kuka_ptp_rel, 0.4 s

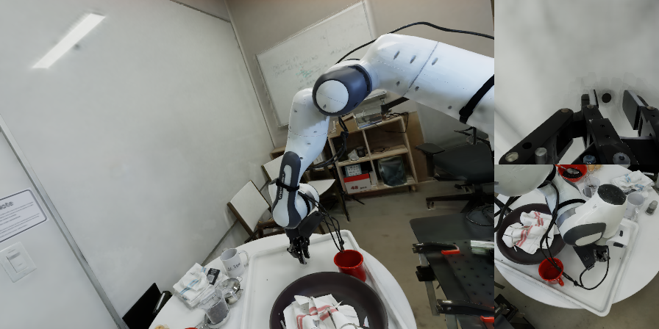R joints -15 48 -6 -107 11 155 -5, 567 -220 34, -1 1 -100, 38 93 0, 32. Camera 301 570 649, 40 -89 -21, -88 -32 -34

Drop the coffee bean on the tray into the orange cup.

PTP_REL {A1 -0.02, A2 0.40, A3 0.06, A4 0.19, A5 0.05, A6 0.21, A7 -0.01}
GRIP(32.3)
